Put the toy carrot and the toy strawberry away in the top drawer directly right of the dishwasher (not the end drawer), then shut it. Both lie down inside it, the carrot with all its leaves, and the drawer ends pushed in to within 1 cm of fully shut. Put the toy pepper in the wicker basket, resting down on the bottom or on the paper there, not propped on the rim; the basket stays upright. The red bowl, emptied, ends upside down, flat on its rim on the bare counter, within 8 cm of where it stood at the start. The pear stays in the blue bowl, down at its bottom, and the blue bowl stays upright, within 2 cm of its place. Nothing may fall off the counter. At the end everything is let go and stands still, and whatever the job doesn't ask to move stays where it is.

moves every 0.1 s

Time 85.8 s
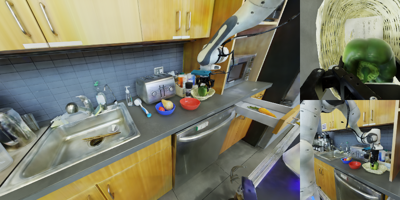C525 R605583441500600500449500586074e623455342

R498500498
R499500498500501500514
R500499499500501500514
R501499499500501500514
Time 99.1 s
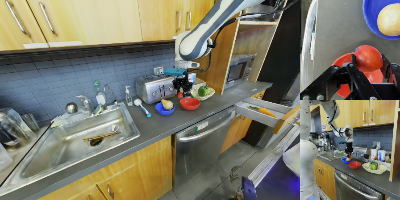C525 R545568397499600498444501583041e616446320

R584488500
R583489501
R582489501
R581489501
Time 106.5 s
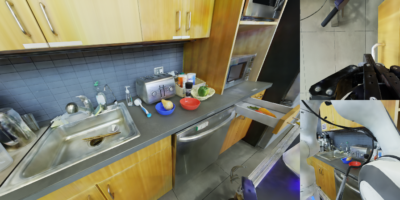C525 R721606360475597498462493592000e663455332

R510567498518502507500
R507563508518502506500
R507558511517502505500
R506545514515502503500
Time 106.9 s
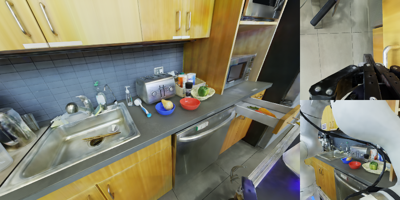C525 R721622359467593513467475591000e675464336

R505535516513502502500
R502522521510501501500
R500513525508501500500
R497508528507501500500
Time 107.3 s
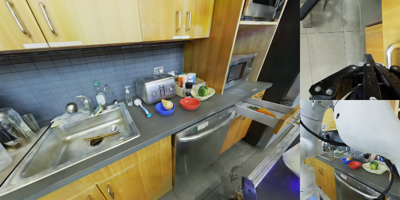C525 R720628363464591520469468589000e681470337

R495505528507501500500
R491504533510502501500
R487505539513502502500
R482504550516503504500
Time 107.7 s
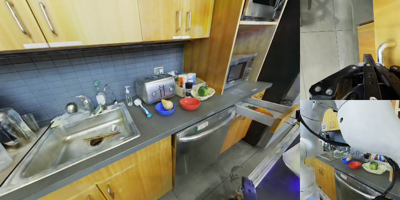C525 R718628370463589526471462588000e681470337

R478503558518503505500
R476502563518504506500
R476501564519504506500
R476501564519504506500
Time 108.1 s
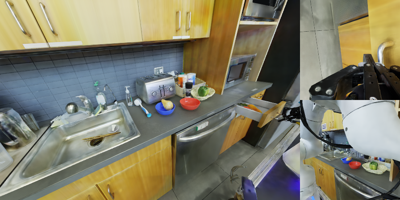C525 R711629385460583539476449582000e683473338

R476500564519504506500
R477500563520504506500
R477499563520505506500
R477499562517504505500
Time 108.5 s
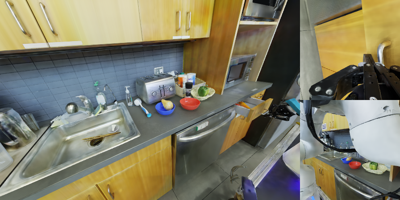C525 R703629400456573553482436575000e685476339

R477499562513503503500
R478499560509502502500
R479498560507502501500
R482498554505502499500
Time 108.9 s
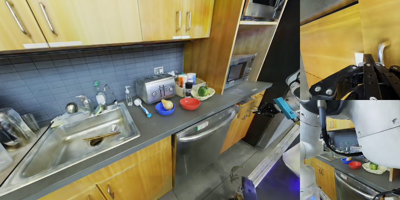C525 R697629414454568558485430570000e686480343

R484498549503502499500
R487498542502503499500
R489498538502503500500
R491498534502504500500
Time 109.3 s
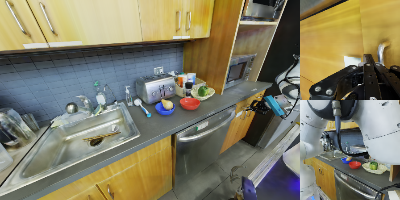C525 R692629424454567558483429569000e684482346

R492499532501504500500
R495499525501504500500
R497499520501504500500
R499499515501504500500
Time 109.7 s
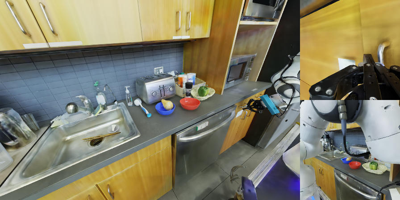C525 R691629428454567558483429568000e683483348

R501499513501505500500
R501499512501505500500
R501498512501505500500
R501498510501503500500
